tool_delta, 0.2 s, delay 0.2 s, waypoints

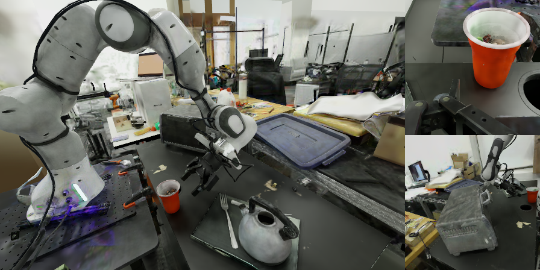R -92 420 466, -76 50 -42, -48 0 88, 89. Camera 485, -3 42 91, 100 8 0

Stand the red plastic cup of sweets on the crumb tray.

R507498501502500501500
